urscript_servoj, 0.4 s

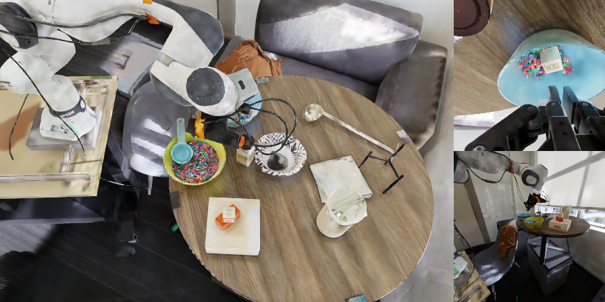R joints -34 21 3 -81 32 92 -103, 613 -216 128, 17 55 -82, -93 36 5, 11. Camera 584 -793 840, 2 51 -86, 100 -3 0
servoj([-0.5983, 0.3697, 0.0464, -1.4121, 0.5580, 1.6131, -1.8031])
rq_move(222)

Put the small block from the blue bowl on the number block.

servoj([-0.4917, 0.4119, 0.0589, -1.4219, 0.3503, 1.6707, -1.9333])
rq_move(112)
